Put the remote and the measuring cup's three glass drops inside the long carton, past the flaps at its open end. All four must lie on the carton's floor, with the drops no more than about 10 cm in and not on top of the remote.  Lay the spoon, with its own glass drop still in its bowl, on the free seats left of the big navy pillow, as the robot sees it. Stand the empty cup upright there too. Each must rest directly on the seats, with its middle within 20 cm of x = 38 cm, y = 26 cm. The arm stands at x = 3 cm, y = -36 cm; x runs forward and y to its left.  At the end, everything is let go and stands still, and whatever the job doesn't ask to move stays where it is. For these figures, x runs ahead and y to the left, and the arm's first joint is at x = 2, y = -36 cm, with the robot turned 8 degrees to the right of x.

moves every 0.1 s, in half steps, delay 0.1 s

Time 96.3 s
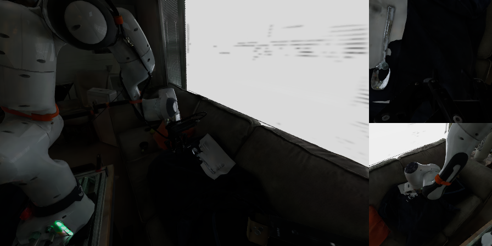C527 R490633412517597483422503437040e438486352

R563490421482480487500
R550490436486484489500
R550492434486484489500
R553492433486482489500
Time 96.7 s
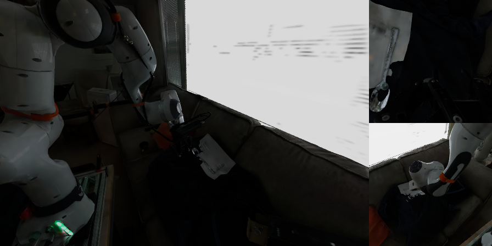C527 R499633402523595478426503433040e438486351

R562494423485482488500
R550494439488484490500
R550498439488484490500
R553502437487482488500
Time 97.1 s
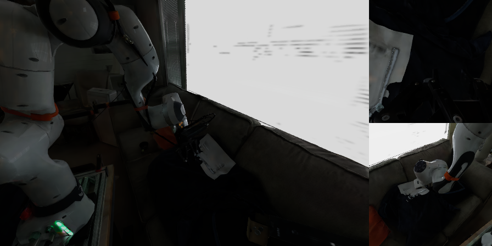C527 R506633393529592474429502429040e439486349

R559504432486482487500
R547506447490486489500
R546512450493486490500
R549518450495486489500
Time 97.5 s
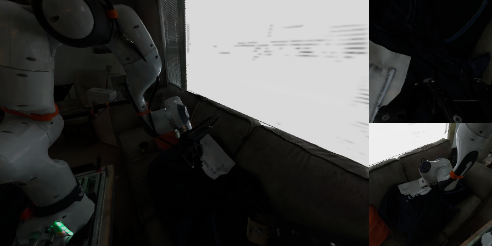C527 R514632383535588470434500425040e440486348

R558524441494486488500
R547524456495490489500
R550528457495490489494
R557530458496488488494
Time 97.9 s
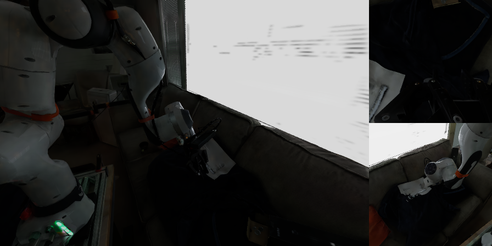C527 R520634374541585467438500422038e442487347

R566532449495486487500
R556530460497488490500
R557534458496488488493
R561536457496488488493
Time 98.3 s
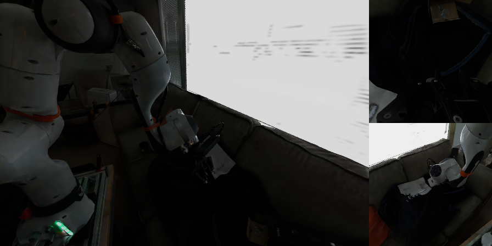C527 R527637365548581466442500419032e445489346

R568540449495486487500
R556536460497488490500
R557538458499488489500
R560540456498488487500
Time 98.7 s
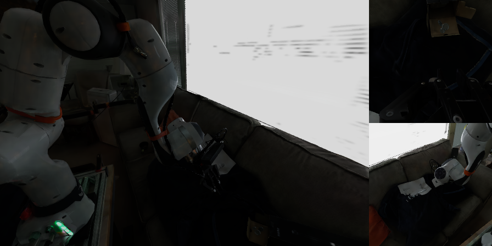C527 R534640356554576465446499416026e449493345

R565540451498486487500
R556538460497490490500e544540476
R552536465498490492500
R548532471500490491500
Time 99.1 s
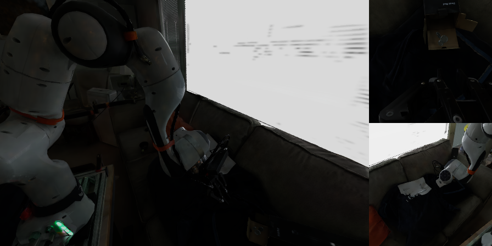C527 R542644347560572465451499413026e454497343

R546528476499492489500
R542524481500492491500
R537522485500494491500
R533518490501494493500
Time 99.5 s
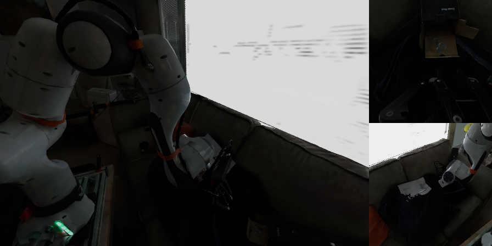C527 R545646343562570466453499412026e457500341

R531516491499494494500
R529516492499494494500
R529516490499496494500
R526516489501496493500
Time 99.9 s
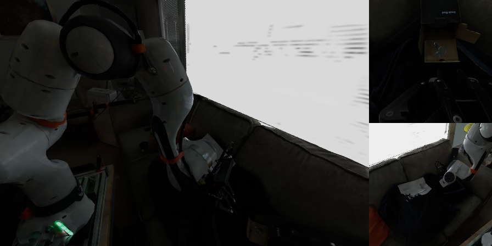C527 R548647340564569466455498411026e459502340

R523514493501496493500
R521512496502496495500
R518510500502496495500
R517510503
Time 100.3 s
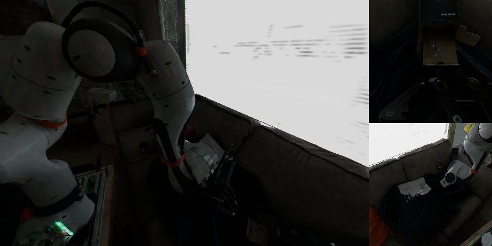C527 R549648339565568466455498411026e459503340

R515510503
R513510504
R511508503
R509506504
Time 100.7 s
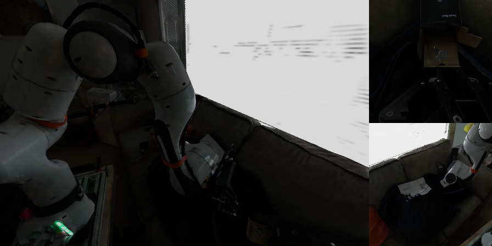C527 R550649339567567467456500410026e460504340

R505504504
hold
hold
hold
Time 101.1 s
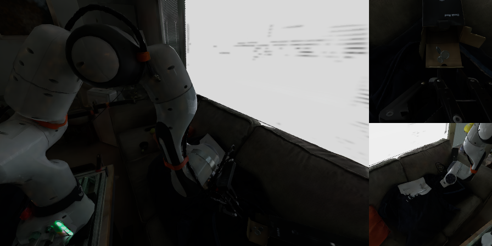C527 R551649339567567468457500410026e461505339

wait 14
R508510489496490505500
R518524482490480507500
R545530475486466512500
R569534472484456517500
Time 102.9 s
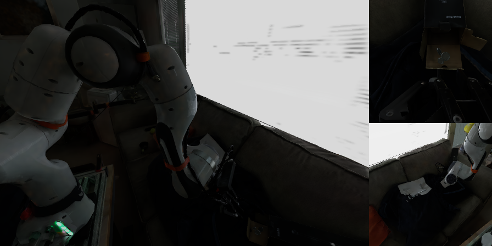C527 R553650338569566470463497407026e462506338

R587536473483452520500
R591536476483454520500
R579536484484462517500
R564542494488468515500
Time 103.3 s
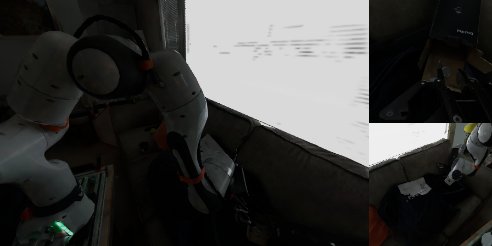C527 R562651333570568478481488403026e465510334

R552544500490474512500
R543544505492478511500
R533540503494482510500
R526538502497486508500
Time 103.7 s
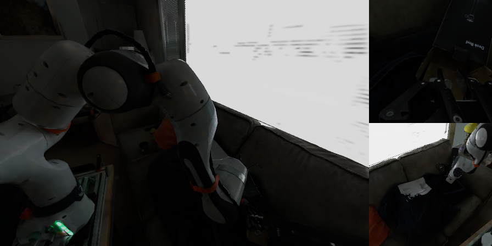C527 R569654332569570482492483402026e468516333

R520536503499490507500
R517534503499492507500
R515534503499494507500
R514534506498494505500
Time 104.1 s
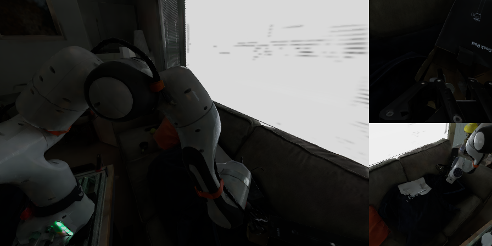C527 R571657331569570483494482402026e470520332

R512532505498494505500
R509526504498494505500
R509522504500494504500
R509516504500494504500
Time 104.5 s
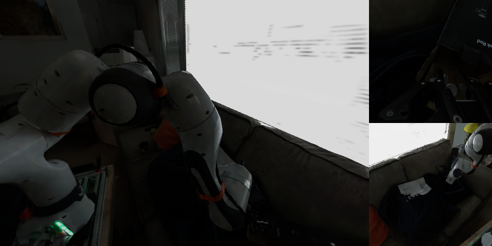C527 R572660331569571483495482402026e471522332

R507514505500494504500
R505514506500494504500
R505514506500494504500
R505512506500496504500
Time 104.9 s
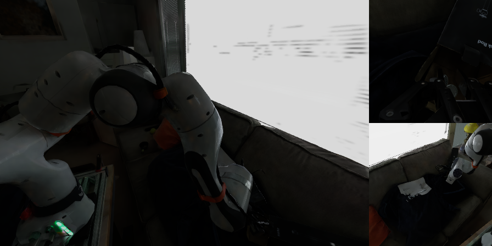C527 R572660331569571484496482402026e471523332

R505510504
R502506504
hold
hold
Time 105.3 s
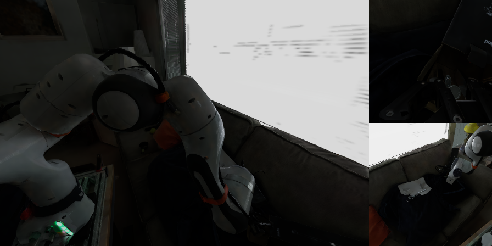C527 R573662332568572485498482402026e472524332

hold
hold
hold
R495498498
R490496498
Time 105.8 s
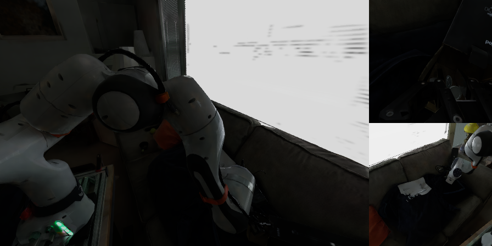C527 R573662332568572485498482402026e472524332

R490496498500500500493
R490496498500500500493
R490496498
R490496498
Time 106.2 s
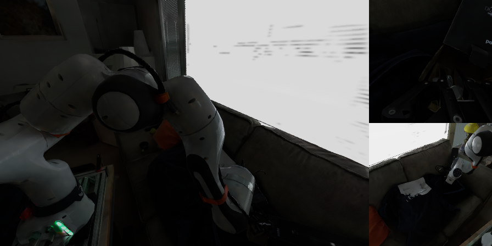C527 R573662332568572485497482402019e472524332

R490496498
R490496498
R492496497
R492496497
R496494497
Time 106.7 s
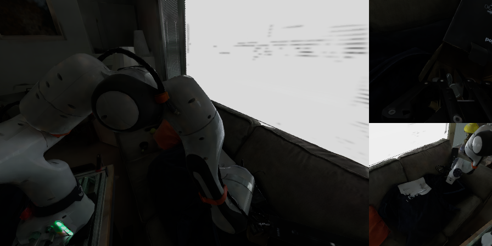C527 R572662332567572485497482402019e472524332

R499494498
R504494498499500498480
R506494499499500498480
R507496501499500498484
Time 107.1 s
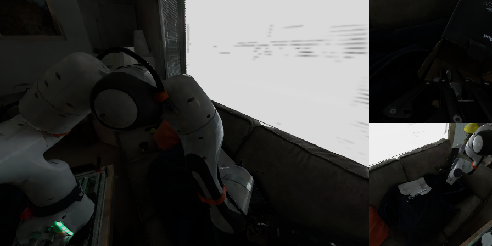C527 R571662332567573485498482402012e471523331

R507496501499500498491
R505498502499500498491
R504498503500500500491
hold
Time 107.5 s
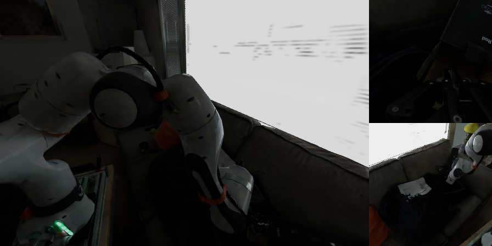C527 R572661332568572485498482402008e471523331

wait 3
R504496500503504496491
R508490498505506493491
R509488495511514486491
R508490494516520478491
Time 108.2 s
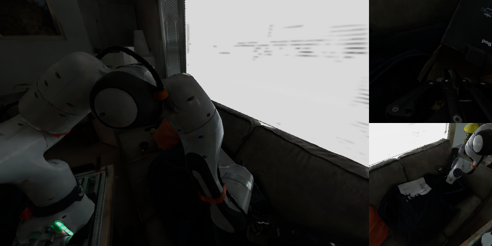C527 R573660332569571485496482402008e471523331

R503494489522524473491
R500496487525528469491
R498496483527530468491
R497496486527530468491
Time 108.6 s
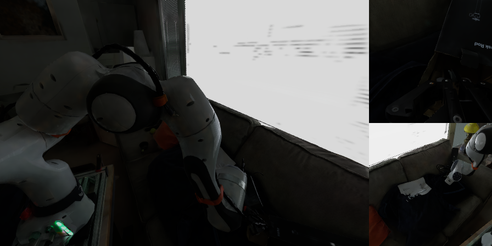C527 R575659331576562482484492402008e471523329

R498496487527528468491
R499498489527528468491
R498502492520520478491
R496506493513512486491
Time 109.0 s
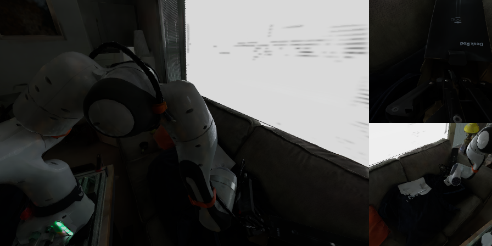C527 R575658330582552478470506405008e471523327

R497508495510506493491
R499508494507504496491
R499508494505504497491
R499510494505504497491
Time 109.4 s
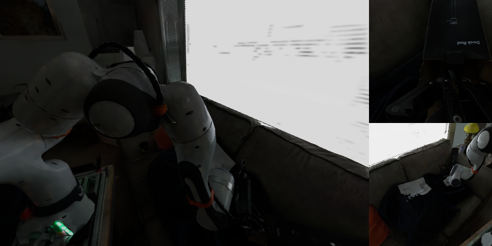C527 R575657330583550477468510406008e471523327

R497510495
R498510496
R499506498
hold
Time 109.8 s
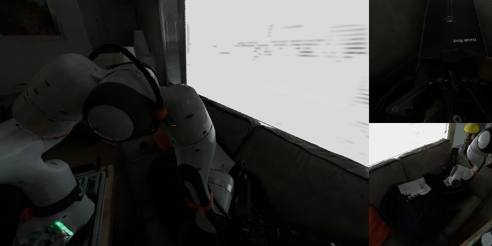C527 R575659329584550477467512407008e471523326

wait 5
R502500499498498501491
R504504498
R508504498499496503491
R512506496498494505491
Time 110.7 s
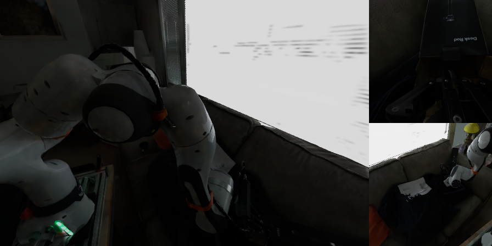C527 R575659329584550477467512406008e471524325

R515506495498494505491
R517510494499494507491
R517512494497492508491e505512509
R516514496498492510491e505514511
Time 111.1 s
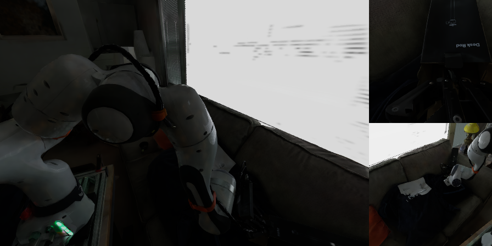C527 R577658329584550479469512406008e471524325

R519512497498492510491
R519510502497492508491
R515510503497492508491
R509512504496494506491
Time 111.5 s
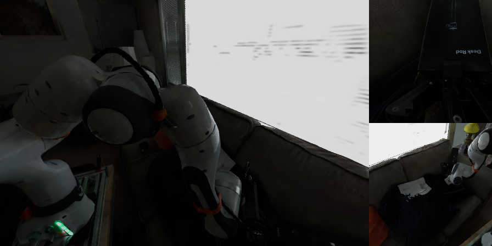C527 R579658328583552481471512405008e472525325

R505514504496496506491
R501512506496496506491
R501512506496496506491
R501510506496496505491
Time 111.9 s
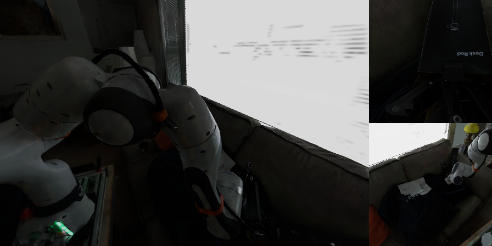C527 R580658328583552481472512405008e472526325

R502508504
R501506502
R500504500
hold
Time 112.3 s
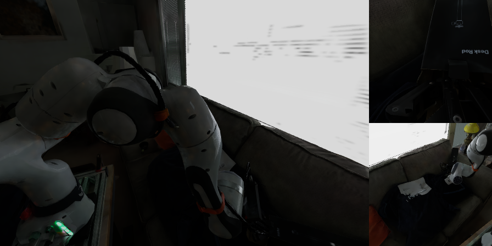C527 R580659329583553482473510404008e472526326

hold
hold
hold
hold
R499500498503502501514
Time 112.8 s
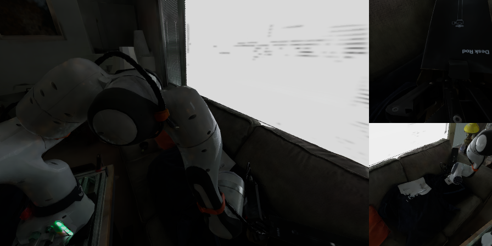C527 R580659328583553482473509404008e472526326

R499500498501502502506
R500498500500500500505
hold
hold
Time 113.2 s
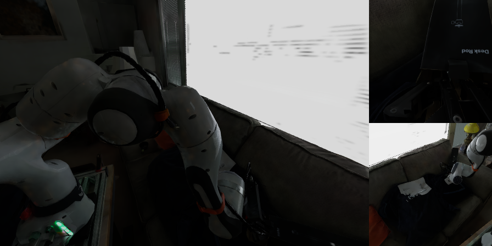C527 R580660328582554482473509404014e472526326

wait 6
R489490501
R478480505
R463468507
R452454511
R445452515500508504500
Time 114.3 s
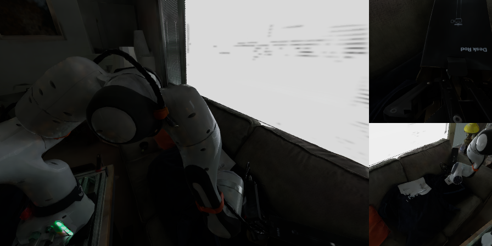C527 R579659329582554482473509404014e472525327

R441454517498514510500
R440464519495524521505
R438476525492530529505
R443482525490532532511
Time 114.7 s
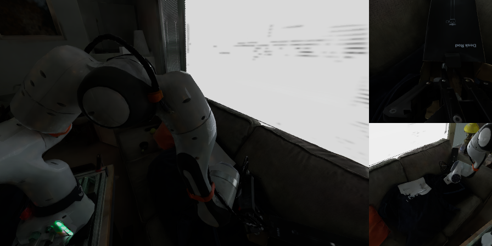C527 R572655331577559475465506407017e469518329

R448486522490528530507
R456490516490524525505
R464494505493516517500
R469496496495514516500
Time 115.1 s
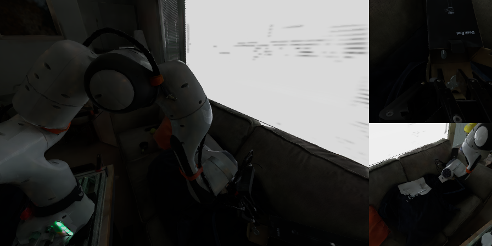C527 R567653336563568463452497413026e468515335

R469496491494514514500
R467494492495516516500
R468490498492516515500
R470490502492516515500
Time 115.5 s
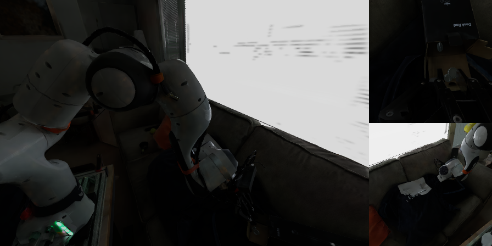C527 R564654336554573458446491416026e467515337

R474490502492512511500
R479490497494508505500
R483492493495506503500
R486492489495504503500
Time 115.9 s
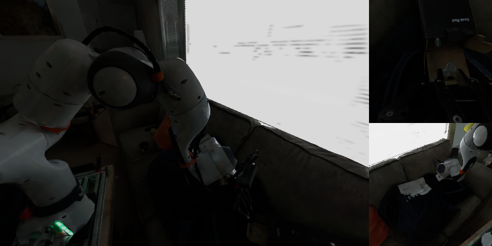C527 R563654337550574455443488418026e467514338

R486492489495504503500
R487492491496504502500
R486492494
R489492497
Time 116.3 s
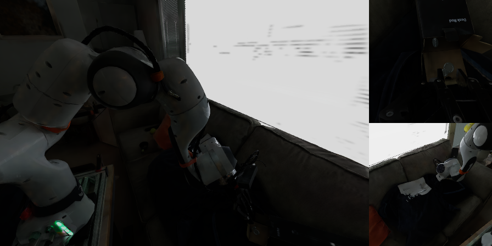C527 R562654336548574453442487419026e467514338

R493494499
R496496502
hold
hold
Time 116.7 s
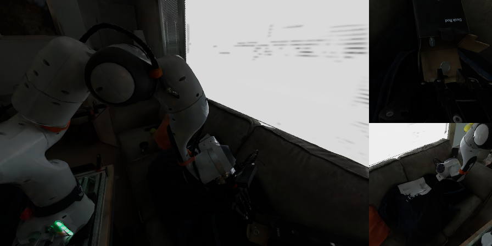C527 R561653336548574453442486420026e466513338

hold
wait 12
R509508491509506500506
R517512480518514500506
R527518468531522500500
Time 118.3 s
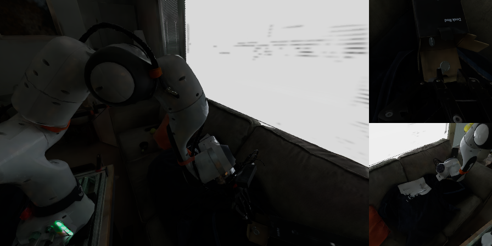C527 R561653336547574452441487421030e466513337

R534524465540526500500
R529524474533520499500
R527530482527514500500
R522536495521508501500
